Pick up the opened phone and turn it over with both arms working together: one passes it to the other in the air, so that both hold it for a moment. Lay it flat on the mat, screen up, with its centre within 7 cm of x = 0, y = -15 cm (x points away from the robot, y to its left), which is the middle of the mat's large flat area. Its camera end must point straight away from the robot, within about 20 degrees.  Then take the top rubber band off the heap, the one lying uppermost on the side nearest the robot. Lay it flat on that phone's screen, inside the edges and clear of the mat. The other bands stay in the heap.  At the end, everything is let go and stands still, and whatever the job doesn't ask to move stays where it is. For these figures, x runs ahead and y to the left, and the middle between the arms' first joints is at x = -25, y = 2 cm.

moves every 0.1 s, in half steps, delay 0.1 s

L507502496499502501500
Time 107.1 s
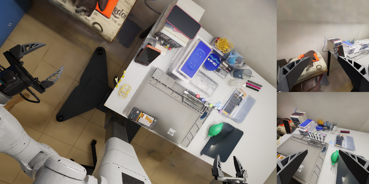C605 R628644142515560578598502479089e555609045 L456639255579526556558500418090e427654150

L514506491497504503500
L535516475491520516500e440456491
L552524461484536529500e404428503
L561532450479548540500
L565532445479554543500
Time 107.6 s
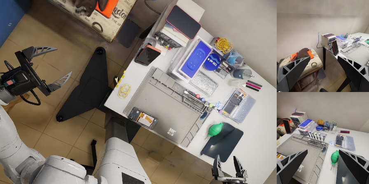C605 R628644142515560578598502479089e555609045 L464642249582541539543501410090e416645152

L570534442483554542500e406404577
L577536438483554539500e419396586
L581546425481554537500
L585546421487552534500
L589546416491548530500
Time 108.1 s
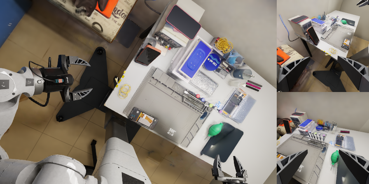C605 R628644142515560578598502479089e555609045 L484652233571570493498493400090e398624173

L592546413494546527500e496416630
L590544412497540524500e512412634
L583552405498538523500
L578546411502534518500
L571546418505530515500
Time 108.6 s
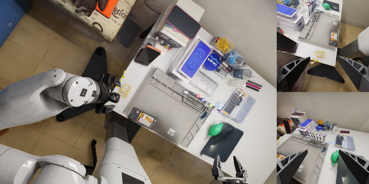C605 R628644142515560578598502479089e555609045 L508663212549582469467485407090e403604206

L565550419508526515500
L562556413511524518500
L565560402513522515500
L569562397513520512500
L567564393516516509500
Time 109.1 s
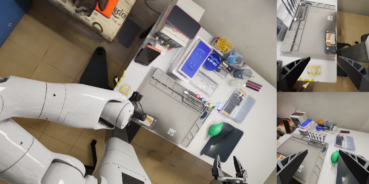C605 R628644142515560578598502479089e555609045 L528675192535589472453491412090e440579236

L567566396520510508500
L552562406513508507500e689530494
L541558421507506504500e659518473
L523540461506502503500
L505524477
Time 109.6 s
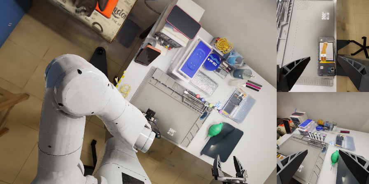C605 R628644142515560578598502479089e555609045 L543690173530594482450500413090e483584239

L500512494e524486489
L499504499e518480489
L500500506
hold
hold
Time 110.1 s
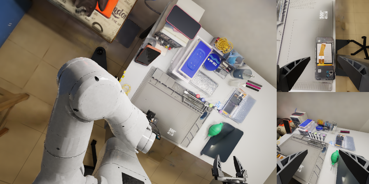C605 R628644142515560578598502479089e555609045 L543692171529594482450499414090e489584237

hold
L501502499
L503502497
L505524489500502500500e542488479
L511546483e564496470
L503550491
L500546494
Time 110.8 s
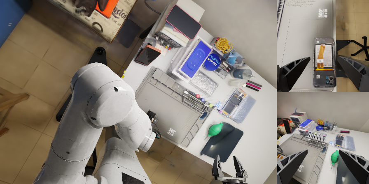C605 R628644142515560578598502479089e555609045 L545697169530594482449499414090e496583234

L498530496e535496478
L498516496e537476472
L499506504503502500460
L500502503503500500460
L500500500501500499460e516484485
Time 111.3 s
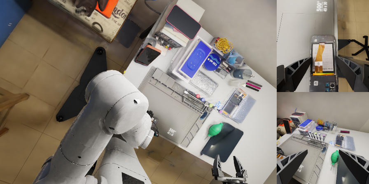C605 R628644142515560578598502479089e555609045 L545703168529594482449499414074e503582230

L500500500500500500460e514484485
L500500503501502501460
L501500501500502500460
hold
hold
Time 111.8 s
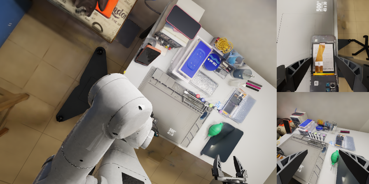C605 R628644142515560578598502479089e555609045 L545703168529594482449500414073e505581228

hold
R493504507500500503500 L499490501
R484506515502500507500 L500478503
R460514537505494530500 L512444519502504489490e476440497
R442522556509490549500 L524418539504510479490e449418502
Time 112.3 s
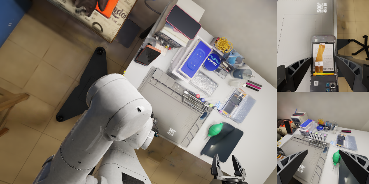C605 R625645144511560579598509480089e557609045 L545700169530594482448500414073e503578228

R433528566508486559500 L524426550510518460490
R426530570504482564500 L524442547514524444490
R422530575499480565500 L508456538514526444490
R419530578495480564500e613472543 L507460537512526446490
R418528576491478563500e621460558 L505462535511526447490
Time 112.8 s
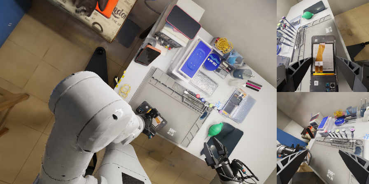C605 R606651162468551580579561493089e578610052 L552683179564574480439533428073e491567231

R415532574485476563500 L505464535511524447490e457526528
R415530571481478561500 L505464535512524449490e454536531
R416528569479478560500 L504462534511524447490
R419526566477480560500 L504458534511526444490
R421526563472480559500 L503460532512528446490
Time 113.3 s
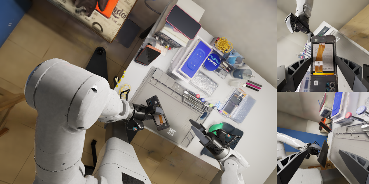C605 R587656180433531567538592495089e605603070 L554672185585541468448567447073e483573237

R425524556469482556500 L502460530514528444490
R430522552468486555500 L502460524514530442490
R435518540476490540500 L501466520510526452490
R437514535484492526500 L501470517509520459490
R460506520492496512500 L502478510506512476490e482526508
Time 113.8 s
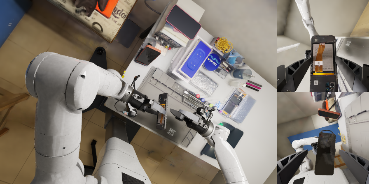C605 R568659195416507554492596474089e621600106 L554661192584501446478592467073e478585241

R476504508 L500490506503504491490e479512505
R492500503 L500492503
R494500500 L501496501
hold
hold
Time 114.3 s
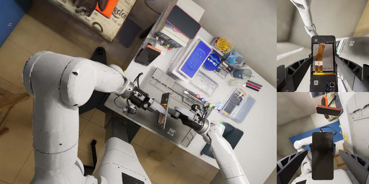C605 R563660197415504552487595471089e621601111 L554658193581494442486595471073e475588242

R493500502
R486498503
R471498508
R458496513
R468496508
R480498503
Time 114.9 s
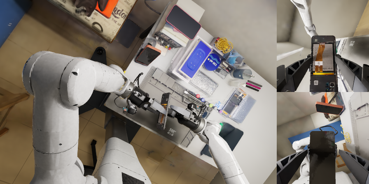C605 R557660199415505552487595471089e621601113 L555657193581493442486595470073e475588242

R493500502501500501460e500494514
R496498502501498501460e500492514
R499502499500498500460
R499502499499500499460
R499502499499500499460
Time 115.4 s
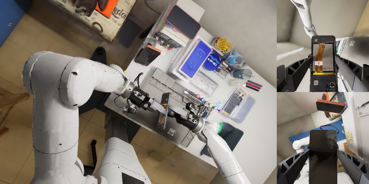C605 R555659200415503552486595471074e621600115 L555657193581493442487595470073e475588242

R499502499500500500460
hold
hold
hold
hold
L499500499500500500517
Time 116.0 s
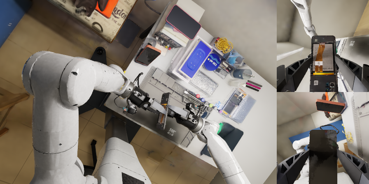C605 R555659200415503552486595471074e621600115 L554657193581493442486595470073e475588242

L499500499500500500517
R510506495 L489500503500500500514
R521508495500500500490 L476502508
R528526488492498476490 L440524520500496514500
R532540483486498451490 L409544530501494525500e422484504
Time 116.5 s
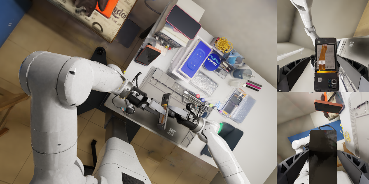C605 R557663198414509550491595469074e621599113 L551658194581494442485594470089e473586242

R531532485485498440490 L412554530503486549500e422446496
R525530485485498437490 L429552529505478568500
R522530479485498437490 L436544522505482571460
R519532477484498435490 L436546522507484569460
R519532474485498434490 L436550519508482570460e530410457
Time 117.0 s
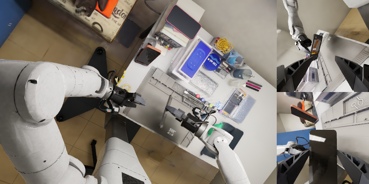C605 R565675193431558543540580456074e620591103 L532671199581534452448579467075e463572239

R517532470484496433490 L434552518507482572476e544422453
R516534468482496431490e500454550 L440548518504484569489
R513534466482496431490 L441550513505486568500
R511536461484496435490 L447548510505486565500
R510540463484496438490 L451546509504486564500e575486461
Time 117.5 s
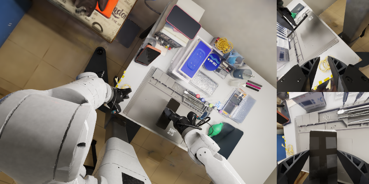C605 R574687184490595529580525445074e619581113 L515687204546583467415529455032e480553227

R509556464487496461490 L461544507503490549500e550506481
R506570464492494482490 L473538505501492534500
R512562473496498493490 L482530502499498518500
R505548486 L492520500499500507500
R501526499 L494510500
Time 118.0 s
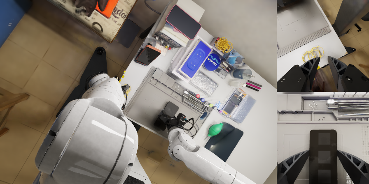C605 R577700177514597521584500446074e617582134 L507696206518594471414501449032e493554222

R501514499 L496504499
R500504503500502500517
R500502503500502500517
R501500501500500500514
R500500500
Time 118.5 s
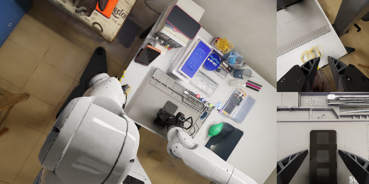C605 R577703177514597522584500446088e617585136 L507697206517594470414500449032e493555222

hold
hold
R501490499 L505502494500502500479
R504480498 L511506485500502500479
R532452483 L514520483500502500489
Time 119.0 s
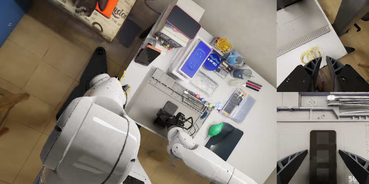C605 R577702177514597521584500446089e617583133 L507697205517594471414500449017e494556223

R561430467499500499500 L512534481
R592434457497502492500 L507530487
R610446450494502489500 L501520490e499522516
R616456447496506493500e479508338 L501512496e493514513
R614460451498510496500e468510355 L504508496
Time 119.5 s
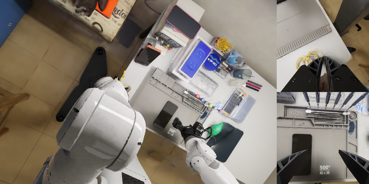C605 R598688166519597517585492448089e616573106 L509703202516594471413499450011e497561225

R610464455502518504500 L503504500
R612460457503520508500
R599464458502522507500 L503500500499500499488
R580470468503522508500 L501500499499500499488
R543482483502512507500 L500500500
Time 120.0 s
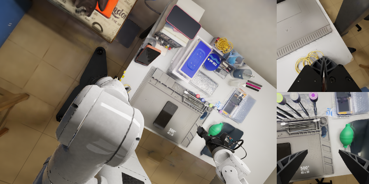C605 R623679155515598515577498436089e607565086 L509704202517594470413500450001e496562226

R527490492
R506496500 L500492500
L501484499
L517460494
L531438488
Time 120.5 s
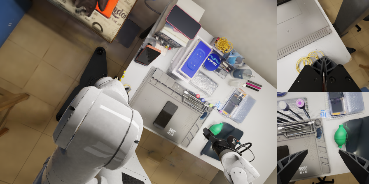C605 R628677153514598515574499433089e605563086 L509702202517594470414499450001e495560225

L538452489
L535474492e488478489
L518490495e489494500
L510496498
hold
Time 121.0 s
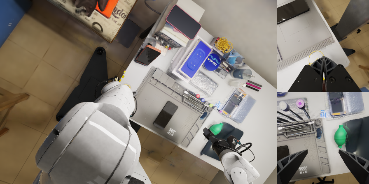C605 R628677153514598515574499433089e605563086 L516694199517594470413499450001e493553220

hold
L514498494
L525496488499500501499
L567492461490500505499
L604490441483500506499
L626490429482504505499e533542512
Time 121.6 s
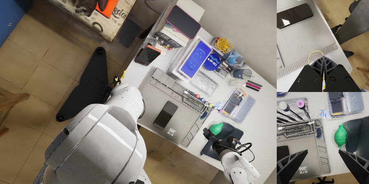C605 R628677153514598515574499433089e605563086 L525692194515593465414494449001e497554219

L632492426482504505499e536554514
L635496420480500503499
L629504423482500505499
L610522433489502503499
L590536445e549580491
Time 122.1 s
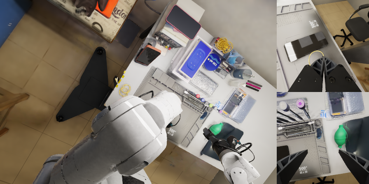C605 R628677153514598515574499433089e605563086 L555691178510587452415483451001e508566219

L551544460e531570502
L527542474
L508530488
L501516496
L500508500499500501514
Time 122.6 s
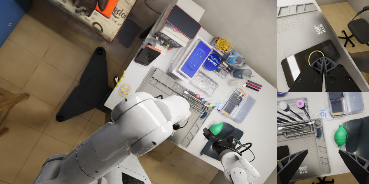C605 R628677153514598515574499433089e605563086 L568700170509586451414482452001e516580218

L500504500499500501510
L499494499499500499509
L499484499
L486450506500500500540
L472422512500500500540
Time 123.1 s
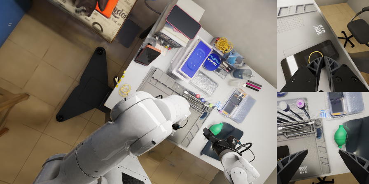C605 R628677153514598515574499433089e605563086 L567698169509586450414481452020e514578218

L458414524501500499540
L446416529501500499540
L460440523501500499530e443452520
L481464515501500499513e461476515
L493486504
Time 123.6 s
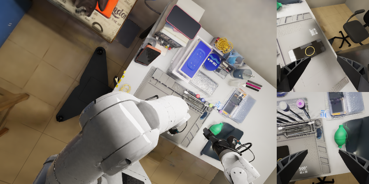C605 R628677153514598515574499433089e605563086 L557681174509586450414481452088e503563222

L499496501
hold
hold
hold
hold
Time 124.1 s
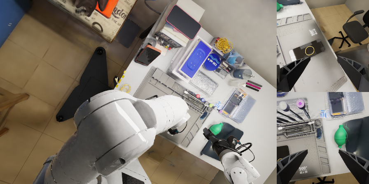C605 R628677153514598515574499433089e605563086 L557680174509586450414481452089e501562223

hold
hold
hold
hold
hold
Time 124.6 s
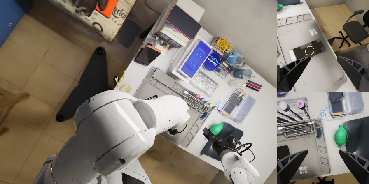C605 R628677153514598515574499433089e605563086 L557680174509586450414481452089e501562223

hold
hold
hold
hold
hold
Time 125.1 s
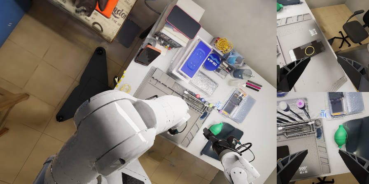C605 R628677153514598515574499433089e605563086 L557680174509586450414481452089e501562223

done
